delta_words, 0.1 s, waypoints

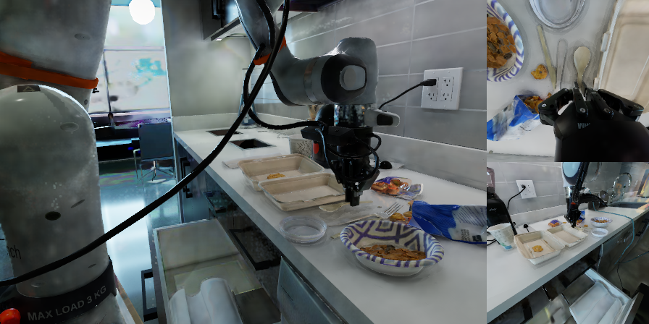R 242 264 667, 1 100 -3, -37 3 93, 10. Camera 292, -1 24 97, 100 4 0

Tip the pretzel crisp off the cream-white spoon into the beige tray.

R left 6 down 6 away 2 tipaway 1 tipleft 1 close 10
